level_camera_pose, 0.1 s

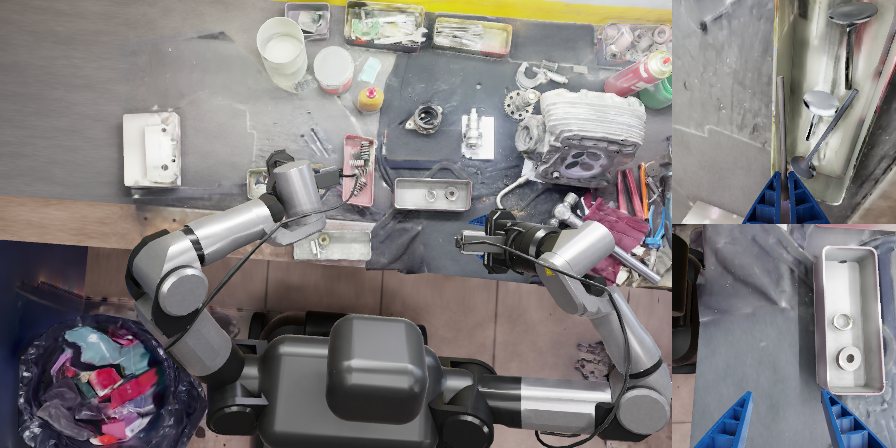R 280 1270 35, -40 91 14, 3 -14 99, 44. L -134 1325 163, -23 93 28, 14 32 -94, 5. Camera 1403, 0 100 5, 100 0 0
R570817259460591514503486599044 L467831291477593528514532406005

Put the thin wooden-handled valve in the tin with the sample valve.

R570817259460591514503486599045 L465839291476593529513532406000
